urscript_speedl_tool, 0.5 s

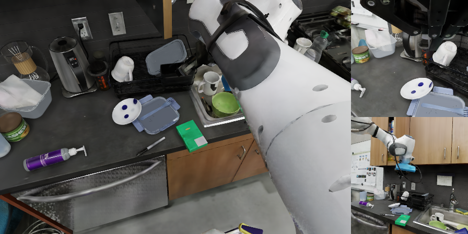R 16 444 510, -56 78 28, 55 10 83, 0. Camera 927, 1 79 61, 100 -1 0

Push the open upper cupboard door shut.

speedl(in_tool([0.157, 0.028, -0.115, 0.33, 0.37, -0.42]), a=5)
rq_move(254)
